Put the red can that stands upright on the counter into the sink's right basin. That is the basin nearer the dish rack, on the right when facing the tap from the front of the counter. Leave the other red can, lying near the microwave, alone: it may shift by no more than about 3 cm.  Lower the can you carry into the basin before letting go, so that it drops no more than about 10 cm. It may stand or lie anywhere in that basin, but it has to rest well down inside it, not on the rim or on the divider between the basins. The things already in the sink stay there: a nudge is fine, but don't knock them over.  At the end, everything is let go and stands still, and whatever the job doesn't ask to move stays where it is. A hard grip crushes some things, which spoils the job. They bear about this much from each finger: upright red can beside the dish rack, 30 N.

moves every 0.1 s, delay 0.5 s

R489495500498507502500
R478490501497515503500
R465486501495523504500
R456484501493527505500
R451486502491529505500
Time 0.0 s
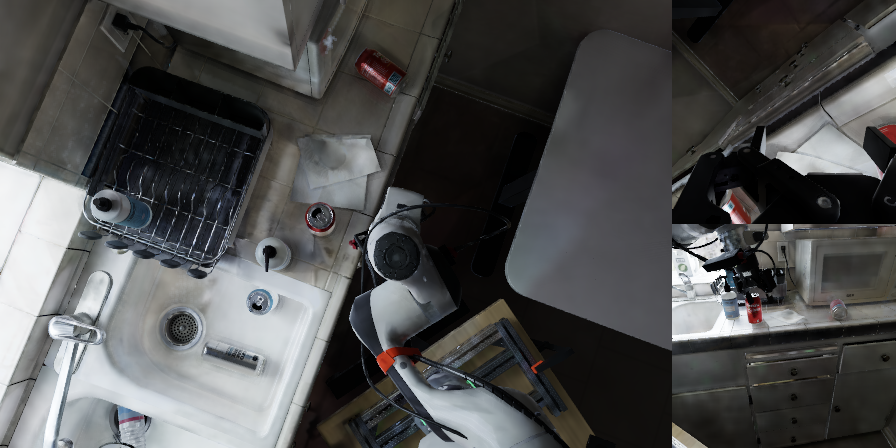C584 R533772278508597524414519453087e579677160

R450488504490530506500
R450492505490531505500
R450495505490531505500
R450498505490531505500
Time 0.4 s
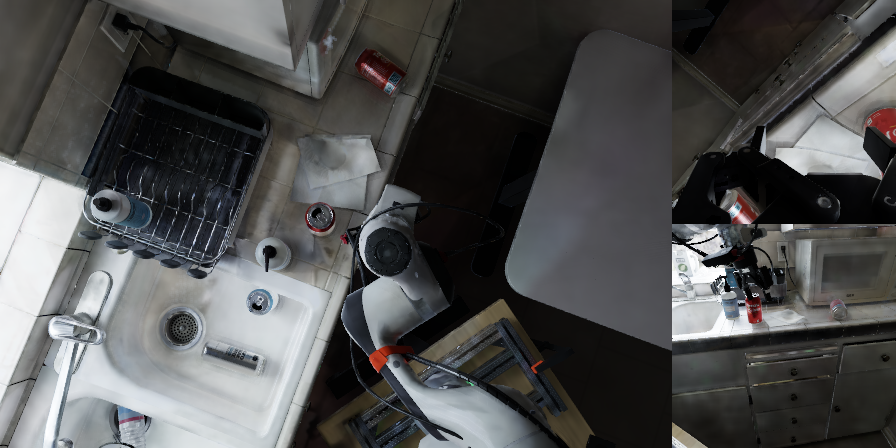C584 R526769278507597521406514469087e577677163

R449500504490532506500
R453501503491529505500
R457502502491527504500
R471501501493518503500
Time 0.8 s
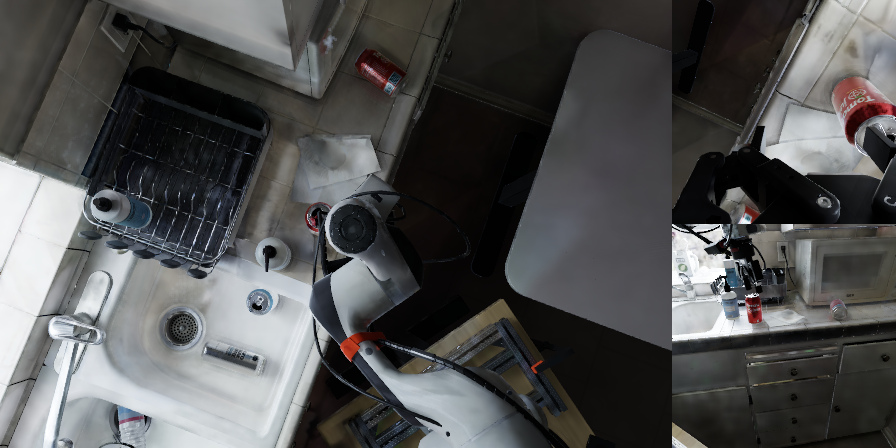C584 R512766279505599512400506497087e571676172

R483500500495511501500
R492499499496506500500
R496498497497504500500
R497497495497503500500
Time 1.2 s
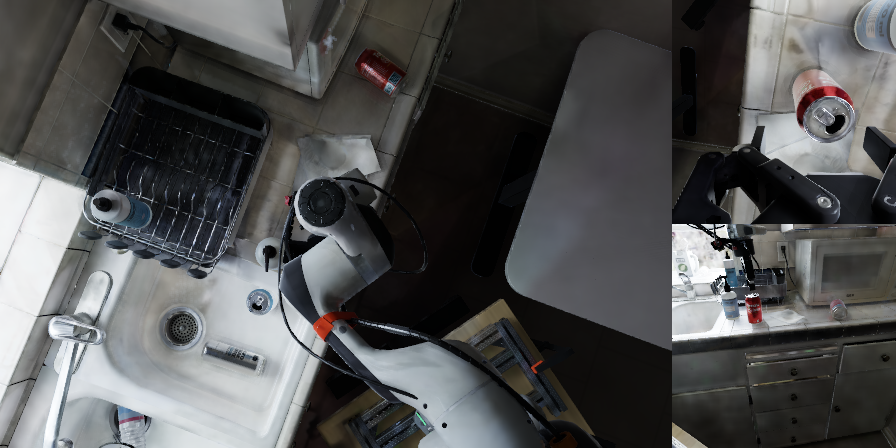C584 R498766281501600505403500525087e566677181

R498497495497502500500
R498498496
R499499498
hold
